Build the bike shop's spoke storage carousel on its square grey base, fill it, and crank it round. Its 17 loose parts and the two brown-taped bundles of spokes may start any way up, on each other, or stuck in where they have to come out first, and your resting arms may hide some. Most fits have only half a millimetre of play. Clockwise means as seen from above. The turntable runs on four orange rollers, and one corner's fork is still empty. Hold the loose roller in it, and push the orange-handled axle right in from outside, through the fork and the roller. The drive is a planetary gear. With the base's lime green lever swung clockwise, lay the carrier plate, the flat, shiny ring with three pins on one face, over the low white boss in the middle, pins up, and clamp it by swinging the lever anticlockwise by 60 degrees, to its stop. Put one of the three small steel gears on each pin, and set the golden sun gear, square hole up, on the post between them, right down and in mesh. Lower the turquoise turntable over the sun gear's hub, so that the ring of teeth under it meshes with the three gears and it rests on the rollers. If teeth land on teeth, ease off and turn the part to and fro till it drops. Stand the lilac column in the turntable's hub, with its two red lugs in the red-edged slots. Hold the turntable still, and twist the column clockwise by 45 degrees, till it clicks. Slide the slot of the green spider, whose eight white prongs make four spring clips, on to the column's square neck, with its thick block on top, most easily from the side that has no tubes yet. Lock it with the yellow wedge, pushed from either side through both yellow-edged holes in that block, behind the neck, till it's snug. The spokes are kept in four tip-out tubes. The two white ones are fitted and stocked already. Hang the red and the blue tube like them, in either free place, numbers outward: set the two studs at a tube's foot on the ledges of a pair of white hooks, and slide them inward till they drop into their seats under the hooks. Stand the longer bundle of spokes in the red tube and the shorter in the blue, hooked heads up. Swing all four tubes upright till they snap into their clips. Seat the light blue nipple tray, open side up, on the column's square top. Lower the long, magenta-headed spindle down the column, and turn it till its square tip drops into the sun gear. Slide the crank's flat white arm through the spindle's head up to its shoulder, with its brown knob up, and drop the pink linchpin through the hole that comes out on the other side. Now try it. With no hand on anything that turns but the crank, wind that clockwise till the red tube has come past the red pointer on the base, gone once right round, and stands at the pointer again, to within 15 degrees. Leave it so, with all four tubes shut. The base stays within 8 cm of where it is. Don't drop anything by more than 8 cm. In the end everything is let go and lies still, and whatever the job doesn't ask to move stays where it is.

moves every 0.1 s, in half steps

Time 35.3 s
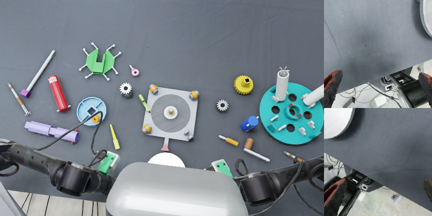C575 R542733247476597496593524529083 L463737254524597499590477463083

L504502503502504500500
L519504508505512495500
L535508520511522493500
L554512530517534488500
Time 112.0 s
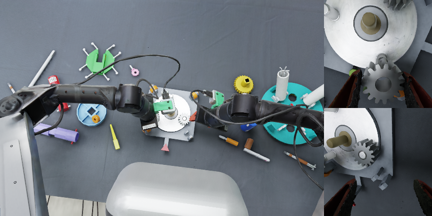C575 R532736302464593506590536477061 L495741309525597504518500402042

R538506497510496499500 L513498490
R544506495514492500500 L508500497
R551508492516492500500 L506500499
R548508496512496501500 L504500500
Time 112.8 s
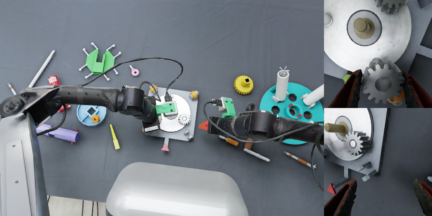C575 R540736298458589518590543499061 L496742307525597504517499401042

R548508494512496499500 L502496502
R547506492516492498500 L500496502
R553506489516492498500 L500496502
R547508492512496497500
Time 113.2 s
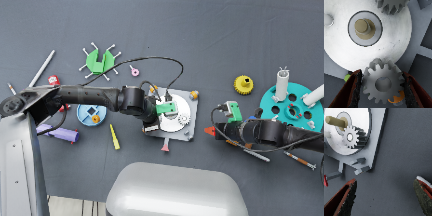C575 R544736296455586523589544510061 L496742308525597504517500402042

R547508492512496497500
R547506490516492496500
R553506488518492496500
R547508492511496495500
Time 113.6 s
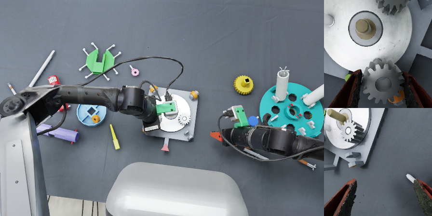C575 R548736294452583528588543522061 L496742308525597504517500402042

R547508490511494495500
R545506490516490496500
R553506488518492496500
R549508490513496494500
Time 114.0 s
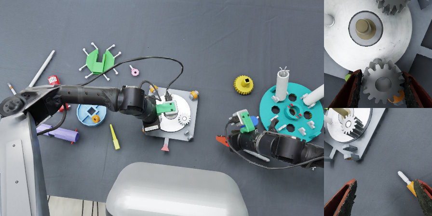C575 R552735292449580532585540533061 L496742308525597504517500402042

R549508488513494494500
R547506488515492494500
R553508486515492492500
R547508490511494493500
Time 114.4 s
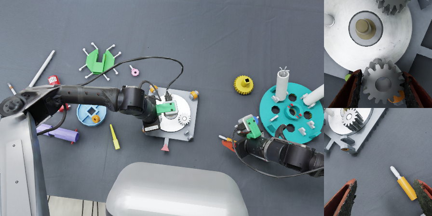C575 R557736290447577536582535546061 L496742308525597504517500402042

R547508490513494494500
R549506488517490494500
R554510483517490492500
R547510488511496493500
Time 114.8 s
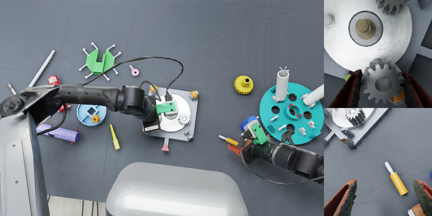C575 R561736288444573540578528556061 L496742308525597504517500402042

R539516491511496493500
R534520494515492492500
R530528494515490492500
R530532498511492491500
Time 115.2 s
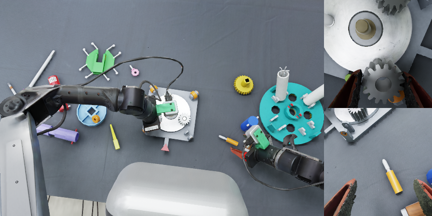C575 R563738287442569543573521565061 L496742308525597504517500402042

R526530499509494493500
R522526499511494493500
R520526500509496493500
R520520500505498493500
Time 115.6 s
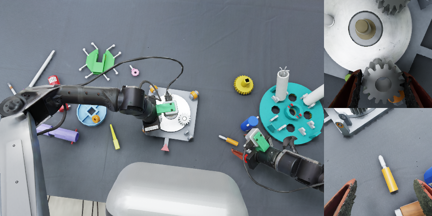C575 R564741287441568545570515570061 L496742308525597504517500402042

R516518500505498493500
R516516500507496495500
R516518500507496495500
R518520500505496493500
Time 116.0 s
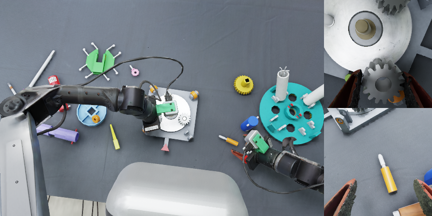C575 R564743287440566545567511573061 L496742308525597504517500402042

R516518500505496493500
R514516500505498495500
R516516500505498495500
R516518500503498494500
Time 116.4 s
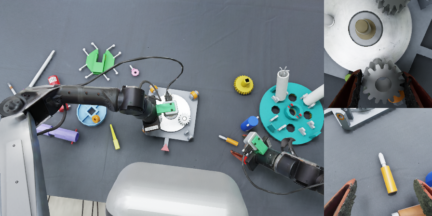C575 R564745287439565546565508575061 L496742308525597504517500402042

R516516502503498494500
R514514502505498495500
R516512500503500496500
R518514500503500494500
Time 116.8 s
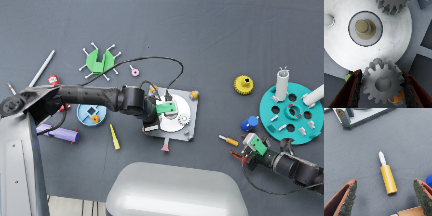C575 R564746287439564546563505577061 L496742308525597504517500402042

R518514500503498494500
R516516500505498495500
R516516500505498495500
R516516500503498494500
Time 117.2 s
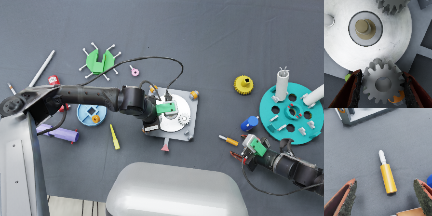C575 R564748287438563547561502579061 L496742308525597504517500402042

R516512500
R516508500
R516508500
R516508502
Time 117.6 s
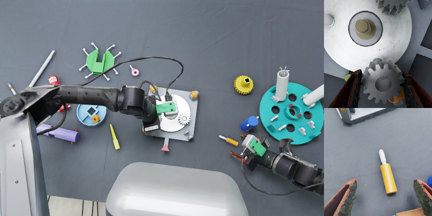C575 R564748287438563547561501579061 L496742308525597504517500402042

R516508502
R514506500
R510504499
R508502499
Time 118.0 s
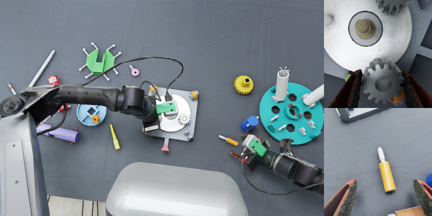C575 R565749287439564547561501579061 L496742308525597504517500402042

R506502501
R506500501
hold
hold
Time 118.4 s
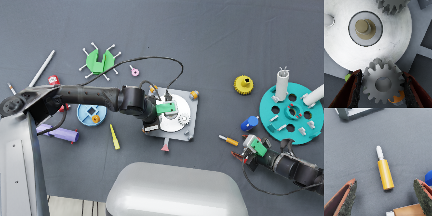C575 R566749287439564547561500579061 L496742308525597504517500402042

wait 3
L502502504
L505502507500502500490
L507502509
L507502509500502500490
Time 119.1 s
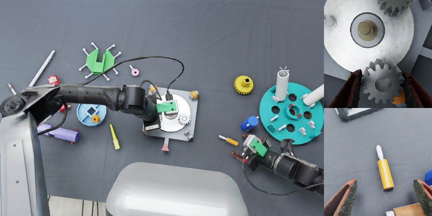C575 R566749287439564547561500579061 L497742309525597505516501401042

L505504505
L504504503
L502504502
L504506500
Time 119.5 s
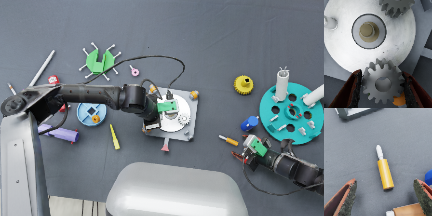C575 R566749287439564547561500579061 L497742309525597505516501401042

L502508500
L502510500
L502512498
L502512496496500500490
L502510496
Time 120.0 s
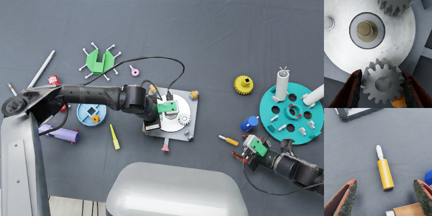C575 R566749287439564547561500579061 L497743309525597504516500401042

L498510498
L494512499
L494512499
L496512497498498500490
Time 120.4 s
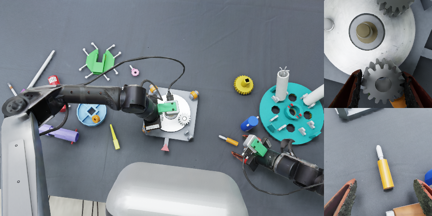C575 R566749287439564547561500579061 L497744309525597504515500401042

L495512495
L496516497
L496518497
L498520498
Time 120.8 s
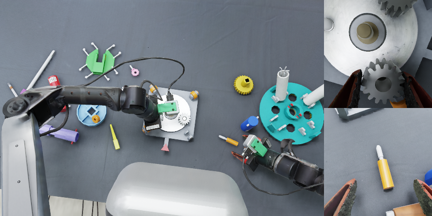C575 R566749287439564547561500579061 L497745309526597504515500401042

L498518498
L498518500
L498516500
L500516500500500500490
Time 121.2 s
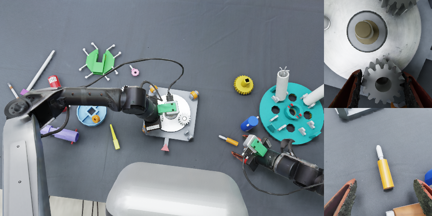C575 R566749287439564547561500579061 L497747309526597504516500401042

L500516500
L500518500
L498516498
L495514495
